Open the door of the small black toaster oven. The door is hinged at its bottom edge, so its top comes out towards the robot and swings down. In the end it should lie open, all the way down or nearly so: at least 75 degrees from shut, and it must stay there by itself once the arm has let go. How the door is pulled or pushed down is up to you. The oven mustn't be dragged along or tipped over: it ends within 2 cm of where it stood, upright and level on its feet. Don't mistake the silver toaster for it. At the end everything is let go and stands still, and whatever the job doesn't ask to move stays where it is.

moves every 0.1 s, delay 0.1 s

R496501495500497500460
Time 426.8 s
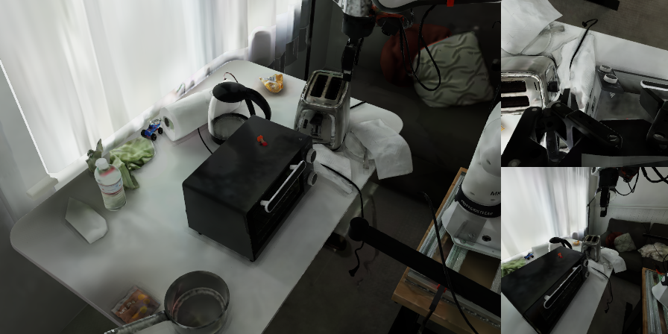C544 R568668512501600495464496407088e673601459

R491503490499493500460
R478507477499483500460
R467512465498475500464
R453517452497466500474
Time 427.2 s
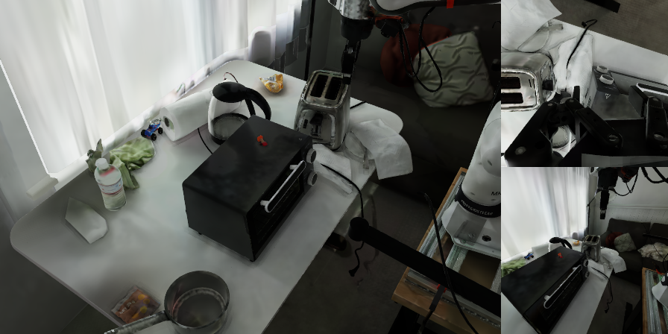C544 R564670507501600495476496403056e671601460

R444521443496460499485
R440524440495456499494
R438526440495455499500
R438531442494454499500
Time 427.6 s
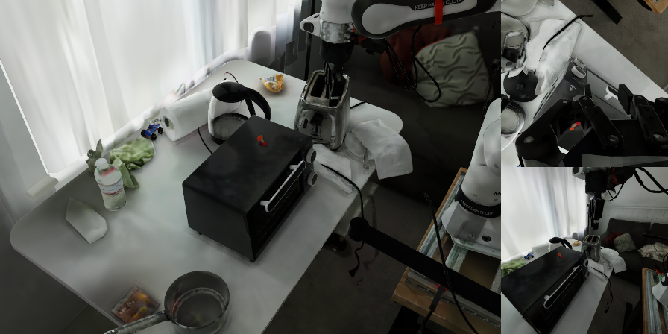C544 R550677489505600495517494402040e663600464

R440535443494454499500
R445543447494454499500
R449550450494455499500
R461552461494460499500
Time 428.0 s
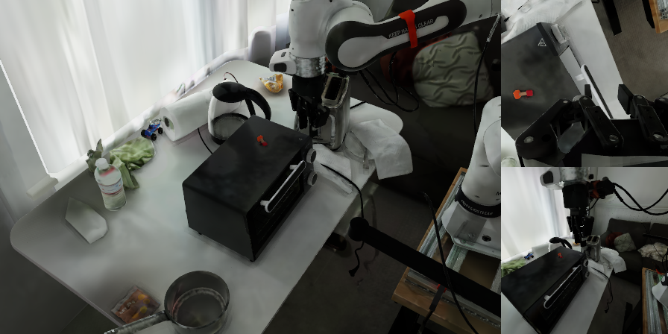C544 R535690473509599494559490420040e648600467

R472551472495465499500
R482538485496474500500
R488526493497481500500
R492511497498488501500
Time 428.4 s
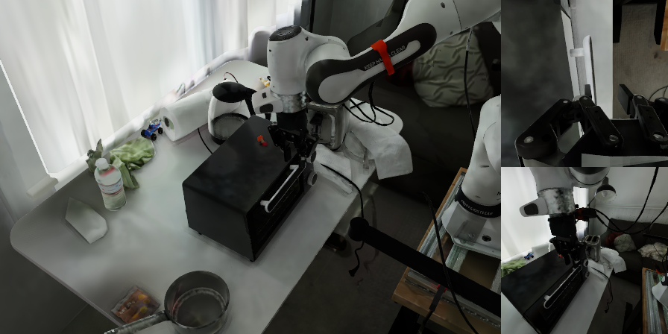C544 R530706466513599493579485441040e637602468

R494502498499493501500
R495497499500495502500
R495496499500497502500
R496496499
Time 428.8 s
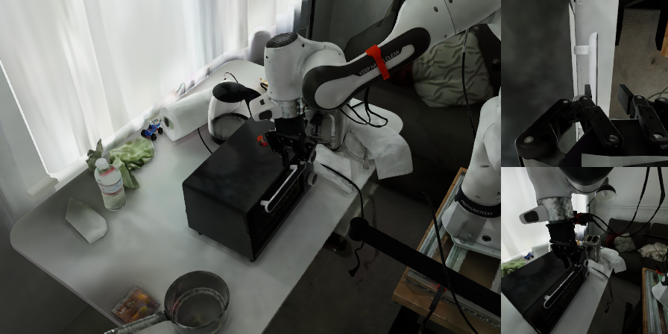C544 R529707466513599492582485445040e635603468

R496496499
R497496499
R498497499
R499498500
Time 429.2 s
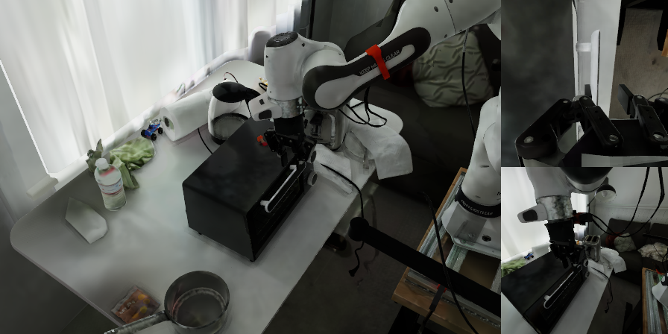C544 R528706465512599493583486446040e635603468

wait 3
R501505501
R501510501
R502520500
R504530499
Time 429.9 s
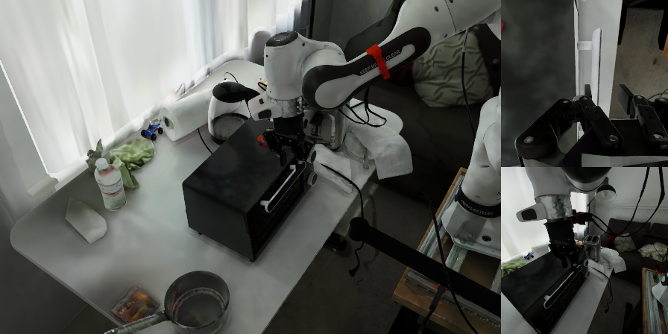C544 R528707465511599493583487446040e635603468

R505537498
R506540498
R505536498
R505531498
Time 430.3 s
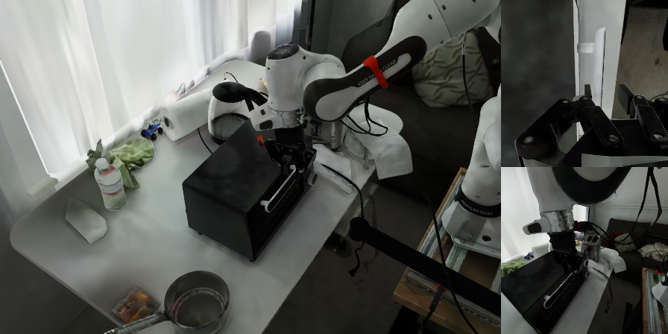C544 R529716465511599492583486446040e633604469

R505522498
R506515498502499500500
R511510495505499503500
R516508492508500505500
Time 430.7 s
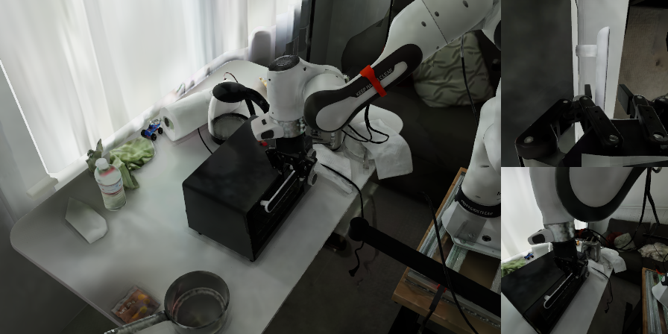C544 R530721464511599493584487447040e633604468

R527509486512501507500
R536508483515502509500
R543511480518503512500
R549514478519503513500
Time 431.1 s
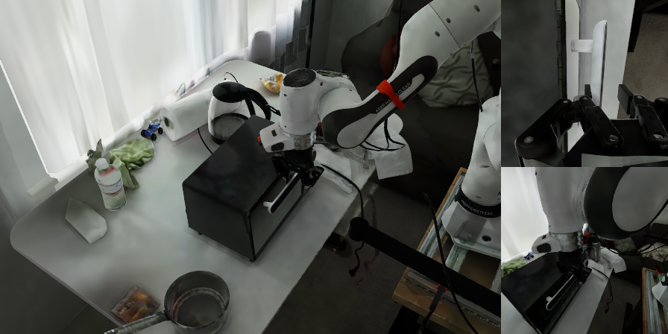C544 R533723461504600504585499448040e637603466

R551519478520504514500
R551523479519505515500
R547527482519505515500
R543530484519506515500
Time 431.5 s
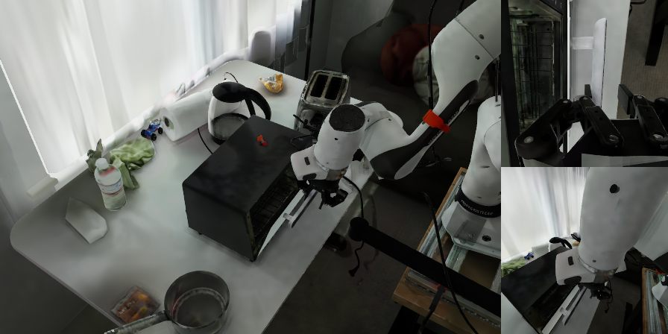C544 R547730452489595528583524450040e647600461

R538534487518507516500
R534536488517507516500
R529541490517507516500
R525545493517508515500
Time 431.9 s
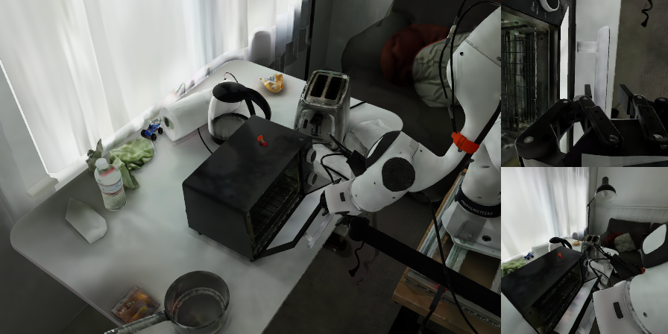C544 R557739447475585547576547455040e645601458

R518548494517509515500
R514551493516510514500
R508549492514510513500
R503547492512509513500
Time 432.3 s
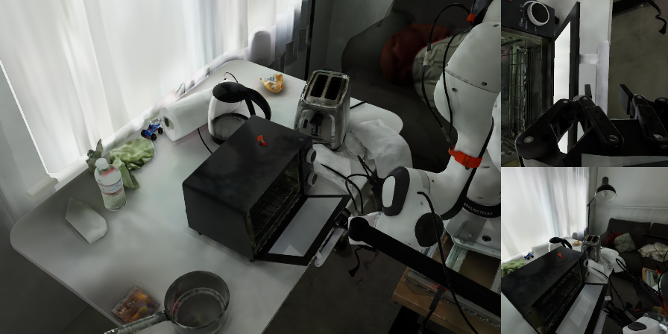C544 R564751446467571562566565461040e630606456

R500542494510508511500
R498536497509507509500
R496527500507506507500
R495519502506504506500
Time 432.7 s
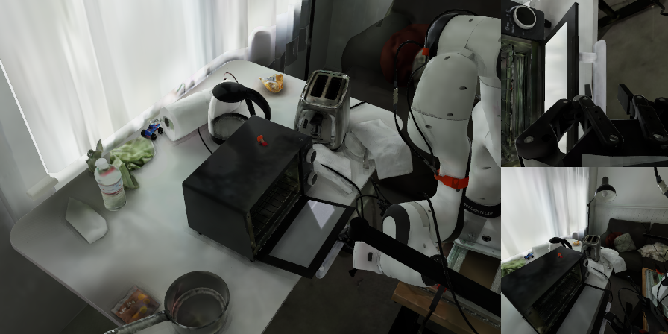C544 R565761444465563570558573464040e613615453

R495511503504503505500
R495505504503502504500
R496502504503502504500
R498501504503502503500
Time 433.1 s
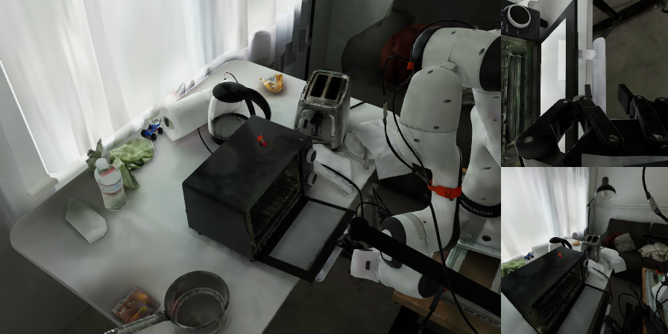C544 R564764444465561571557574464040e608619452

R499501504503502503500
R499501504502502503500
R499501504502501502500
R499501503
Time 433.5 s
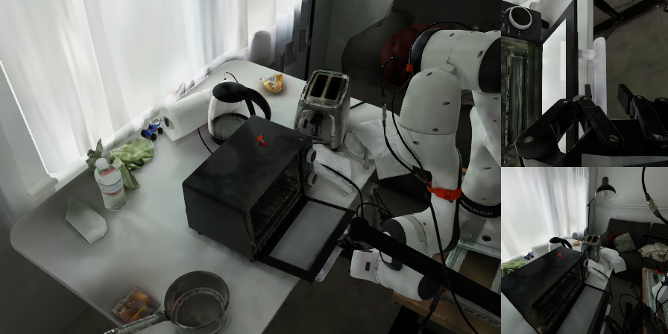C544 R564764445465559573555576465040e608619451

R499501502
hold
hold
R502495495
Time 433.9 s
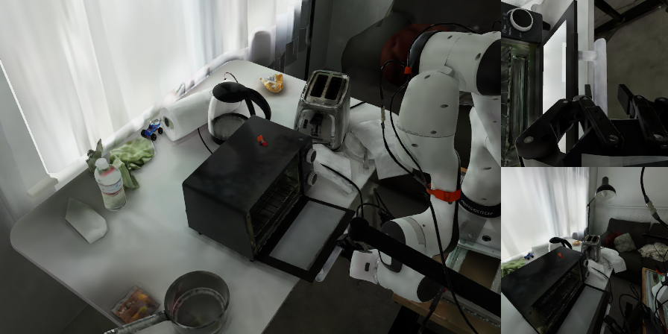C544 R564764445465558573554577465040e607620451

R505491489
R511482478
R517474469
R523465461500501499517
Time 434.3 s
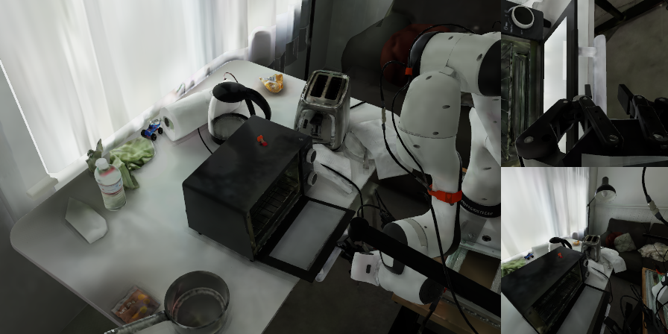C544 R564762441464558573554577466040e609619449

R527460458500501499517
R527459459500500498540
R526460462500500497537
R522466471500500497529
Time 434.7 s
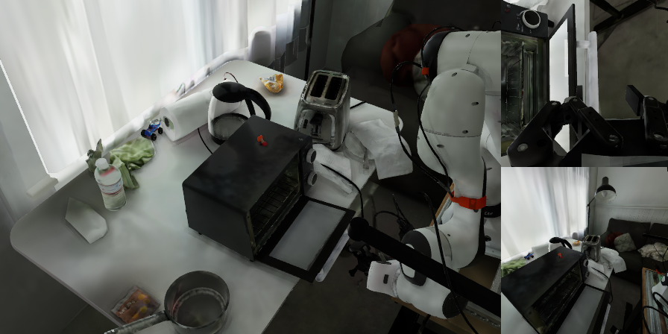C544 R570754429463557573552578465064e613616446

R518472478501500496519
R513481488501500496510
R510489495501501496500
R509493499501501495500
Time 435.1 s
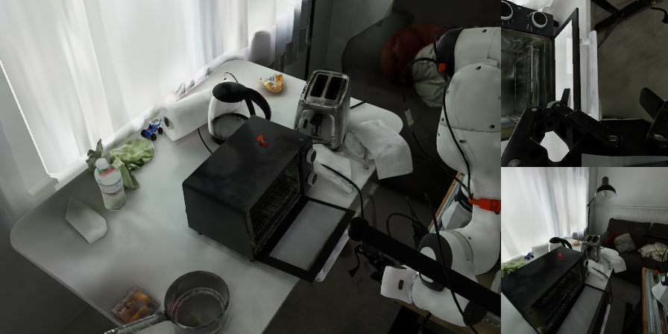C544 R573747422462557573551579465088e618614444

R508495501500501495500
R508495500500501495500
R508495500500501496500
R506495500500500497500
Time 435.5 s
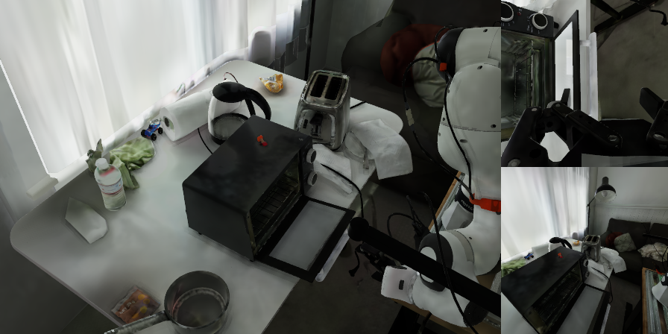C544 R574747422464557573553578465088e619613444

R504496500
R502497501
R501499502
R501501503
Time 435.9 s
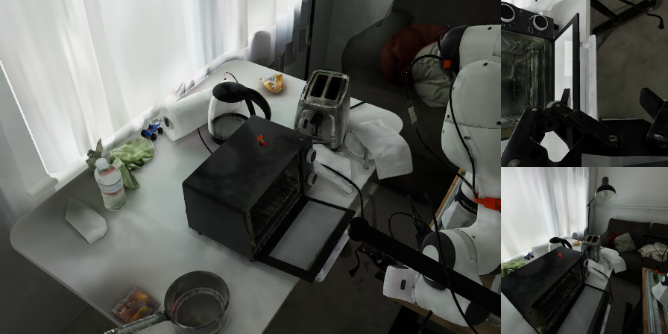C544 R575745422464558573554577466088e620612444

R501502503
R501502502
R501502500
hold
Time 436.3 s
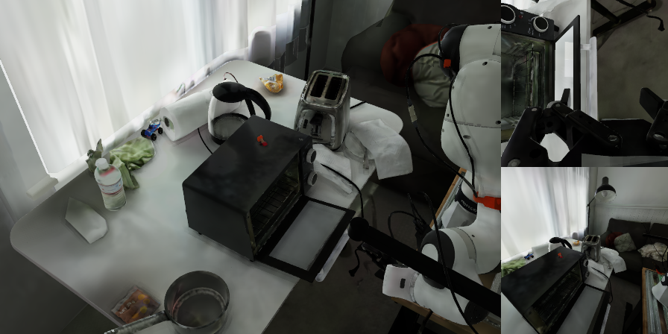C544 R575745423465558574554577466088e620612445

hold
hold
hold
hold
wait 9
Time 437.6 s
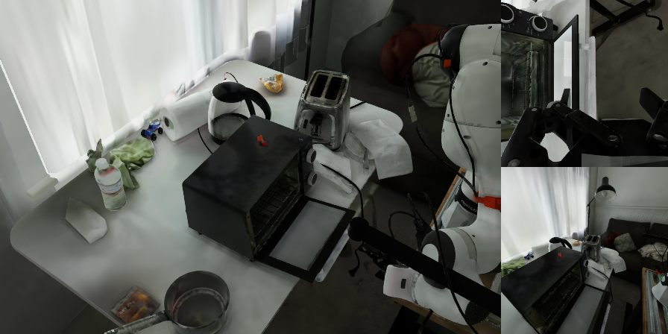C544 R575746422464558573554577465088e620612445

hold
hold
hold
hold
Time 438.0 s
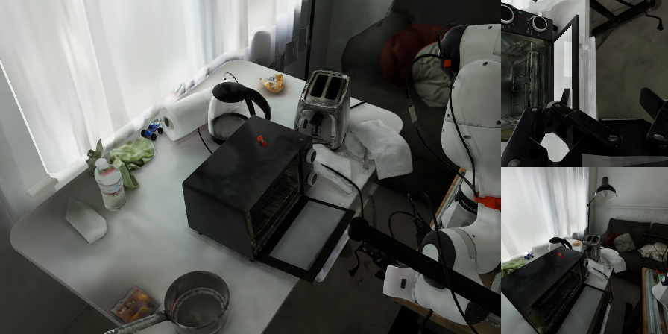C544 R575746422464558573554577465088e620612445

done
